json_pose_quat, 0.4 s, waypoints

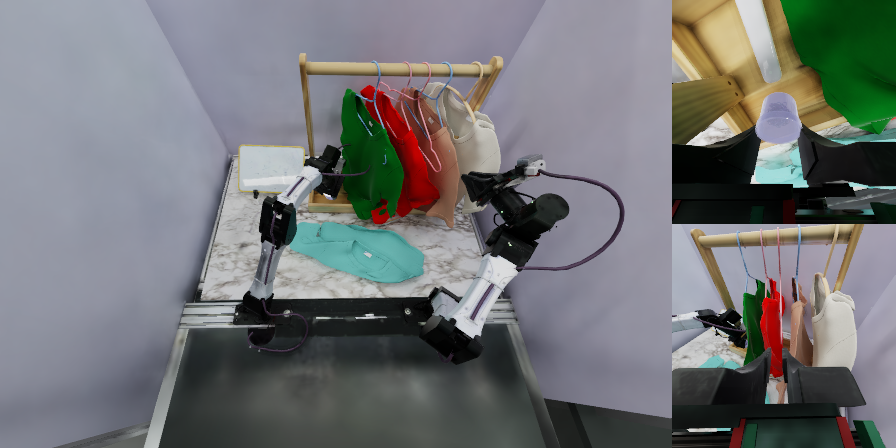R 269 -322 435, 91 40 10, 40 -92 -2, 20. L 476 62 78, 39 -18 -90, -42 -91 0, 54. Camera -165 44 952, 49 -1 -87, -2 -100 0
{"right": {"position": [0.269, -0.322, 0.435], "rotation": [0.158, -0.658, -0.130, -0.725], "gripper": 0.020}, "left": {"position": [0.476, 0.062, 0.078], "rotation": [0.047, 0.953, -0.210, 0.215], "gripper": 0.054}}

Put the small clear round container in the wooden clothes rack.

{"right": {"position": [0.269, -0.322, 0.434]}, "left": {"position": [0.474, 0.065, 0.048], "rotation": [0.036, 0.965, -0.200, 0.166], "gripper": 0.038}}
